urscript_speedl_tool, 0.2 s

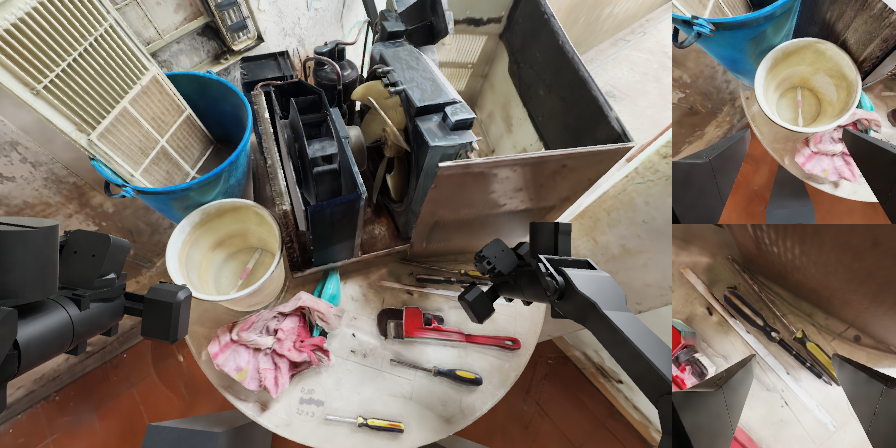R 297 666 211, -25 90 36, 79 -2 61, 69. L -253 435 130, 10 84 54, 98 0 -19, 85. Camera 728, 0 89 46, 100 0 0

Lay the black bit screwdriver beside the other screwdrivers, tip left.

speedl(in_tool([0.062, -0.148, 0.048, 0.28, 0.18, -0.77]), a=5) # right
rq_move(49) # right
speedl(in_tool([0.000, 0.000, 0.000, 0.00, 0.00, 0.00]), a=5) # left
rq_move(0) # left
